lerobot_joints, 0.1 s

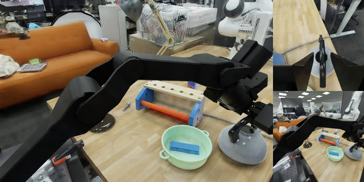R joints -26 142 128 -30 -3 -3, 594 -274 158, 67 -26 -70, -36 -93 0, 37. Camera 96 -318 471, 63 61 -49, 68 -74 -5
{"j1.pos": -25.6, "j2.pos": 142.4, "j3.pos": 128.3, "j4.pos": -30.1, "j5.pos": -2.9, "j6.pos": -3.1, "grip.pos": 43}

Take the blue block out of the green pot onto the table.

{"j1.pos": -25.6, "j2.pos": 139.6, "j3.pos": 125.4, "j4.pos": -30.1, "j5.pos": -2.9, "j6.pos": -3.1, "grip.pos": 48}
